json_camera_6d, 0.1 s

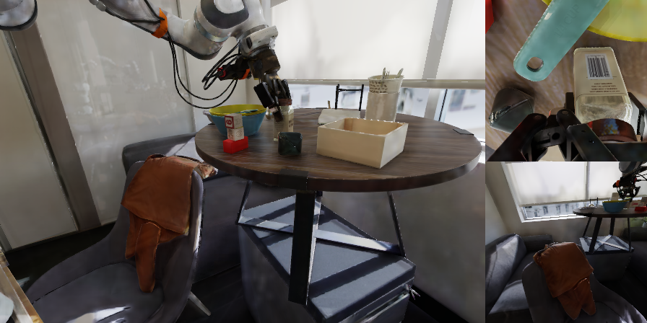R 107 -120 625, 38 92 10, 56 -32 76, 50. Camera 186, -5 -93 -36
{"arm": {"position": [0.107, -0.120, 0.625], "rotation": [-0.734, 0.232, 0.639, 0.564, -0.316, 0.763], "gripper": 0.050}}

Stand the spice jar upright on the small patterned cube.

{"arm": {"position": [0.108, -0.118, 0.625], "rotation": [-0.742, 0.233, 0.628, 0.546, -0.332, 0.769], "gripper": 0.009}}
